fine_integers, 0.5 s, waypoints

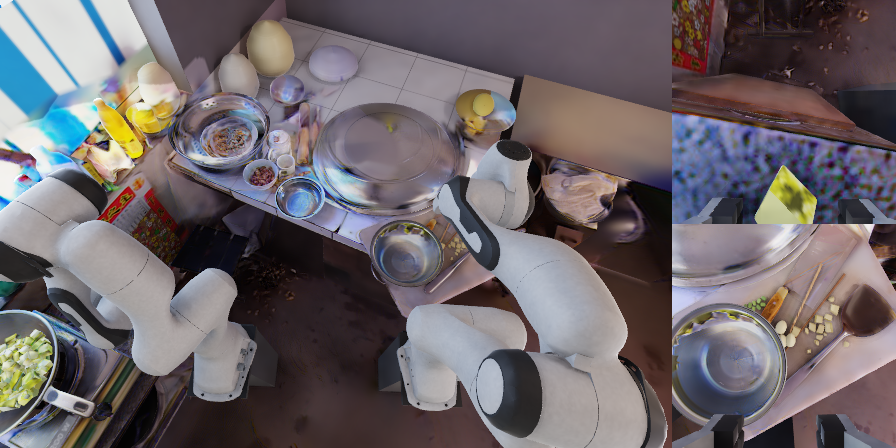R 311 -365 315, 0 1 -100, -4 -100 -1, 38. L 55 641 1, -13 1 -99, -22 -98 2, 49. Camera -176 -14 1142, 48 0 -88, 4 -100 2
31144,-36527,31455,-31338,610,41,3813,5549,64055,120,31073,-3469,-2034,4947

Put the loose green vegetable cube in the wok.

31164,-36557,31459,-31343,603,50,3960,5662,64127,-148,31094,-3324,-2034,4976
